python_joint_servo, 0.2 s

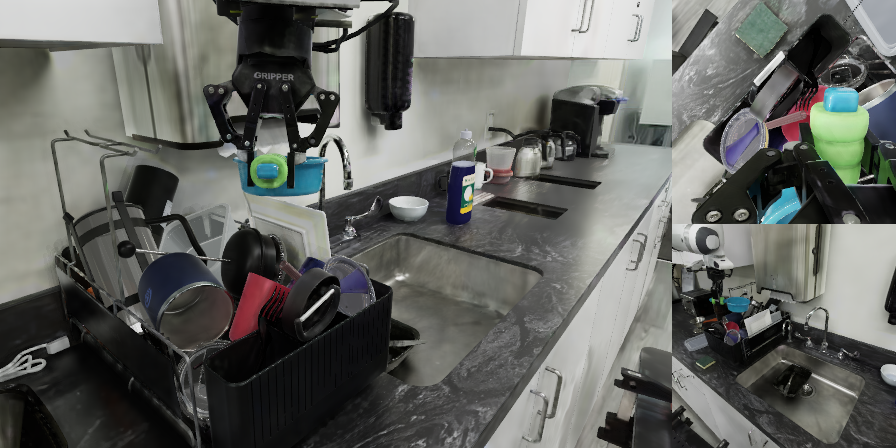R joints 10 9 10 -103 9 113 67, 565 231 326, -4 16 -99, 79 61 7, 36. Camera 247 567 435, 54 -77 -34, -82 -57 -1
arm.servo_j([0.166, 0.165, 0.168, -1.806, 0.155, 1.970, 1.162])
arm.gripper.move(0.036)

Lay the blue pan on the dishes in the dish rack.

arm.servo_j([0.164, 0.215, 0.193, -1.755, 0.273, 1.977, 1.126])
arm.gripper.move(0.000)
